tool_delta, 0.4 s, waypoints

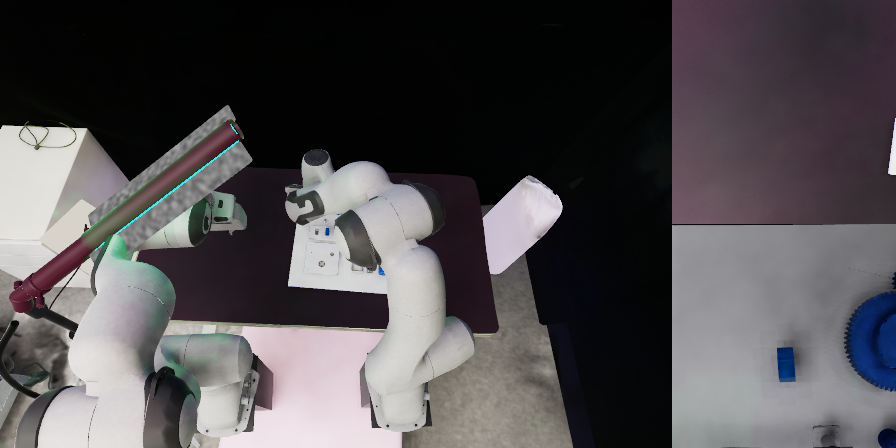R -36 1160 667, 0 100 0, 100 0 -8, 19. L -309 937 462, 2 100 0, 100 -2 4, 78. Camera 1236, 2 89 46, 100 -2 0

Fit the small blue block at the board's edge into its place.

R535500541500500492501
